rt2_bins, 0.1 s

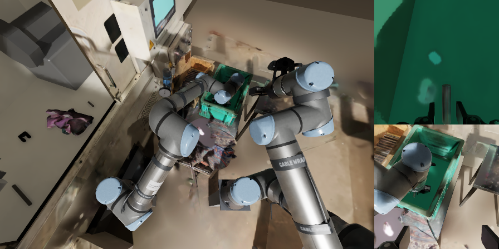R 374 -370 432, 49 -1 -87, -3 -100 0, 87. L 564 -251 31, 3 21 -98, -15 -97 -21, 30. Camera -83 -41 1017, 46 0 -89, 1 -100 0

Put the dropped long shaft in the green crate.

0 128 128 128 128 128 128 0 128 127 139 128 128 128 167
